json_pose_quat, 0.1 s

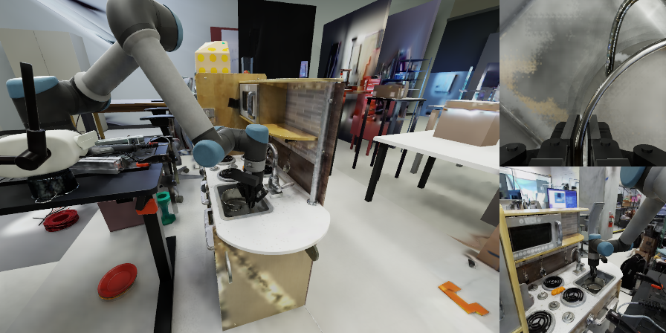R 647 -189 -21, -7 6 -100, -74 67 9, 6. Camera 481 -802 405, 24 89 -39, 97 -26 0
{"arm": {"position": [0.647, -0.189, -0.021], "rotation": [0.018, 0.407, -0.912, -0.041], "gripper": 0.006}}

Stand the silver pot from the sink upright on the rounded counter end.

{"arm": {"position": [0.647, -0.188, 0.001], "gripper": 0.000}}
